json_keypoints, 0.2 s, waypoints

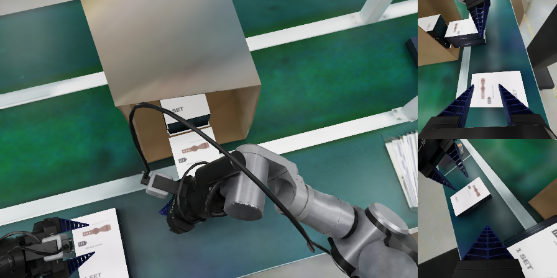R 310 55 107, 8 66 -74, 86 -42 -28, 0. L 292 226 107, 10 -72 -69, -99 -1 -14, 60. Camera 183 -20 984, 29 -8 -95, -25 -97 0
{"right": {"points": [300.2, -24.8, 195.7, 301.1, 59.2, 109.4, 318.3, 50.8, 103.7]}, "left": {"points": [279.8, 312.0, 189.6, 252.9, 225.7, 101.2, 331.7, 226.4, 112.4]}}

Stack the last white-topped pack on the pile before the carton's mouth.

{"right": {"points": [293.2, -0.6, 195.9, 291.3, 82.8, 109.1, 308.5, 74.5, 103.1]}, "left": {"points": [270.8, 337.0, 186.8, 244.1, 251.5, 97.4, 323.4, 253.0, 108.2]}}
